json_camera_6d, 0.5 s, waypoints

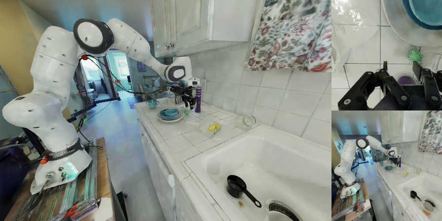R 176 -26 784, 23 85 47, -46 -33 83, 52. Camera 585, -7 -92 -38
{"arm": {"position": [0.176, -0.026, 0.784], "rotation": [-0.857, 0.405, -0.319, -0.461, -0.325, 0.826], "gripper": 0.052}}

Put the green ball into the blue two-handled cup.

{"arm": {"position": [0.172, -0.031, 0.840], "rotation": [-0.910, 0.371, -0.187, -0.322, -0.343, 0.883], "gripper": 0.059}}
